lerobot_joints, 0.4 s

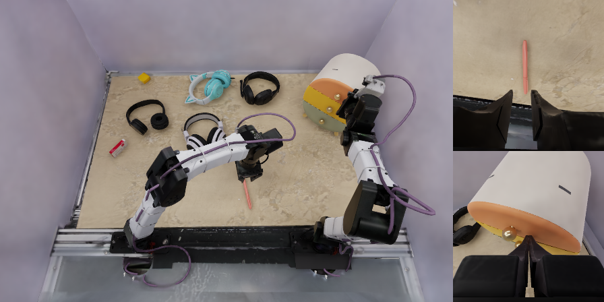R joints -14 80 52 13 -1 10, 437 -400 214, 94 -22 -28, -27 -95 -17, 0. L joints -60 123 109 -73 -10 -70, 205 -60 88, 16 4 -99, 18 -98 -1, 29. Camera -150 6 984, 46 1 -89, 0 -100 -1
{"right_j1.pos": -13.6, "right_j2.pos": 80.1, "right_j3.pos": 51.8, "right_j4.pos": 12.9, "right_j5.pos": -0.8, "right_j6.pos": 10.1, "right_grip.pos": 0, "left_j1.pos": -60.0, "left_j2.pos": 123.0, "left_j3.pos": 108.9, "left_j4.pos": -72.8, "left_j5.pos": -10.0, "left_j6.pos": -70.5, "left_grip.pos": 32}

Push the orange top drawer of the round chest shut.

{"right_j1.pos": -11.7, "right_j2.pos": 74.9, "right_j3.pos": 47.7, "right_j4.pos": 11.6, "right_j5.pos": 1.2, "right_j6.pos": 10.7, "right_grip.pos": 0, "left_j1.pos": -60.0, "left_j2.pos": 123.0, "left_j3.pos": 108.9, "left_j4.pos": -72.8, "left_j5.pos": -10.0, "left_j6.pos": -70.5, "left_grip.pos": 33}
